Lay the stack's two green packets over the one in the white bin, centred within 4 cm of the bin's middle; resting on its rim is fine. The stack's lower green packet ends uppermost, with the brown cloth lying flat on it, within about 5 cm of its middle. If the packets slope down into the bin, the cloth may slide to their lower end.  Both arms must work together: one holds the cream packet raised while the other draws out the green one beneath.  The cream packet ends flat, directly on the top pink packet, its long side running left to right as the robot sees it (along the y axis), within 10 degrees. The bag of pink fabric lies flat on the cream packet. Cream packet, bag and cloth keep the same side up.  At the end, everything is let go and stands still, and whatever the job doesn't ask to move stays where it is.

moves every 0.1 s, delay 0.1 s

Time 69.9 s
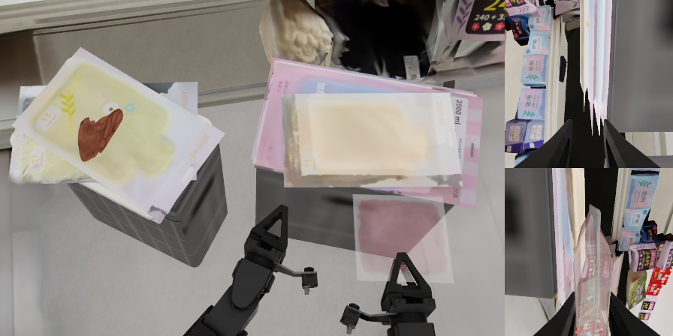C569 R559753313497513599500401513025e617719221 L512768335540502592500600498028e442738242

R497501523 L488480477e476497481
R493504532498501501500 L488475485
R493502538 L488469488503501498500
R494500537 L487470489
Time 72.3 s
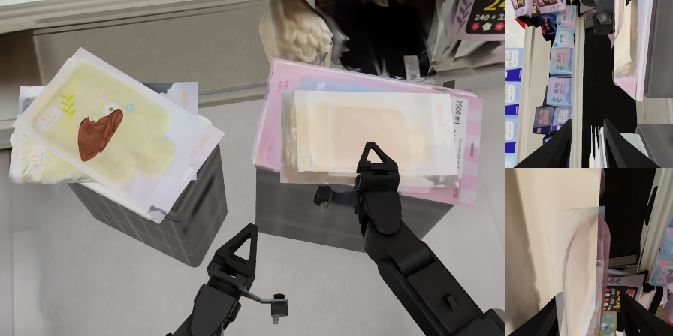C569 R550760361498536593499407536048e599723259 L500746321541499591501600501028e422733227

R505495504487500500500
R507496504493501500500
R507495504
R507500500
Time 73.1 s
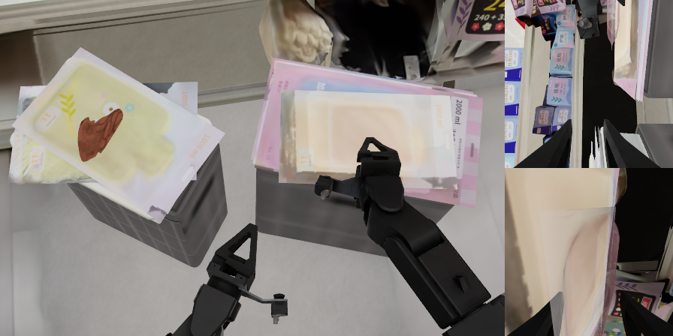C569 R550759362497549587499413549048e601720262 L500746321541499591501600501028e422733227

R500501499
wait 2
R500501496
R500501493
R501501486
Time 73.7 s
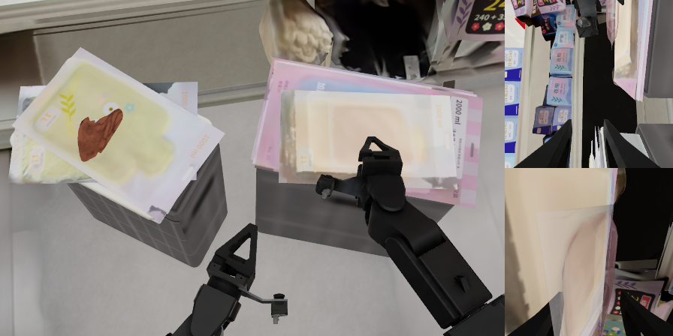C569 R550758362497549587499413549048e601720262 L500746321541499591501600501028e422733227

R501505477
R501507471
R499505471
R499495470
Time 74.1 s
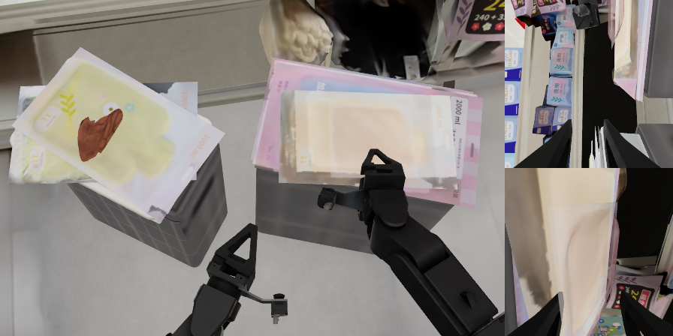C569 R551758355498549587499413549048e604721257 L500746321541499591501600501028e422733227

R499487468
R500473463
R499464460
R497460463
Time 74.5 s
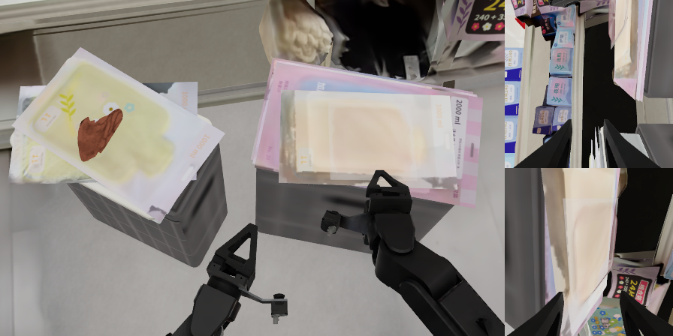C569 R552753344499551586499414551048e609720250 L500746321541499591501600501028e422733227

R495463468
R496480480
R497495491
R499504496
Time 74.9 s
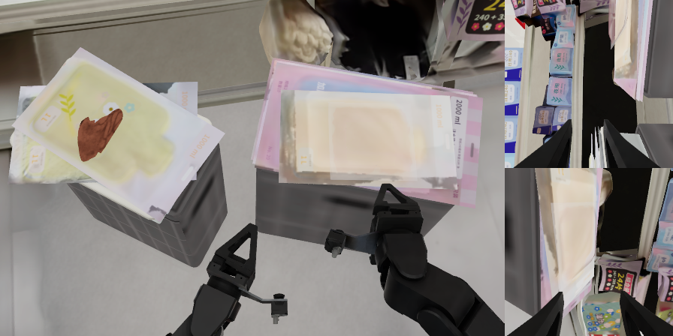C569 R551738333497548588500412548048e614718244 L500746321541499591501600501028e422733227

R501506497
R501507497
R501507497
R501505497
R500503499
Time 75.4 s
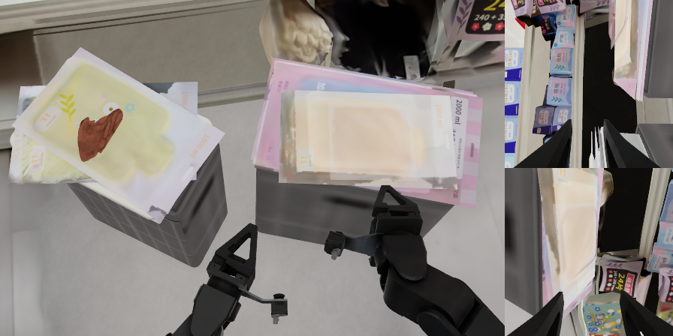C569 R551739332497549587500413549048e614718244 L500746321541499591501600501028e422733227

hold
hold
hold
hold
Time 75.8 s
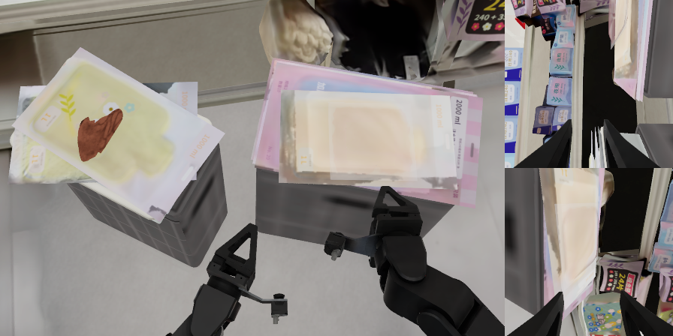C569 R551739332497549587500413549048e614718243 L500746321541499591501600501028e422733227

hold
hold
hold
hold
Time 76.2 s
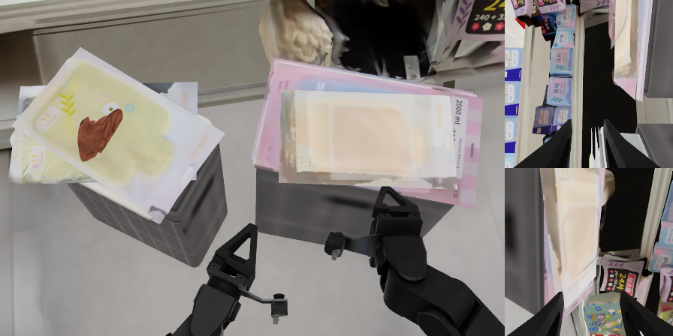C569 R551739332497549587500413549048e614718243 L500746321541499591501600501028e422733227

hold
hold
hold
hold
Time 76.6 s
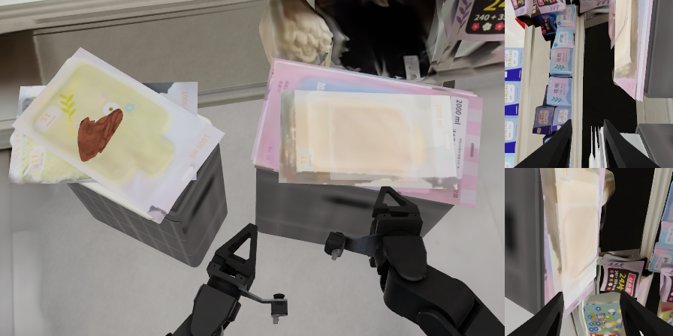C569 R551740332497549587500413549048e614718243 L500746321541499591501600501028e422733227

done
